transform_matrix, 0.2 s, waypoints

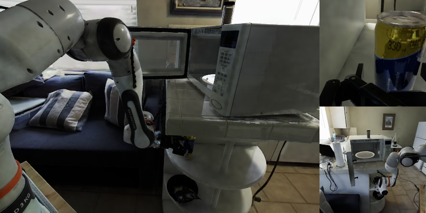R 657 -141 336, 62 -74 -25, -77 -64 0, 86. Camera 22 -376 863, 75 51 -43, 58 -82 3
matrix: 0.159 -0.766 0.622 0.657 -0.188 -0.642 -0.743 -0.141 0.969 0.001 -0.247 0.336; gripper: 0.086

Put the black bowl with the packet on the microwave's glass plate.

matrix: 0.156 -0.766 0.624 0.655 -0.189 -0.643 -0.742 -0.140 0.970 -0.002 -0.245 0.334; gripper: 0.087
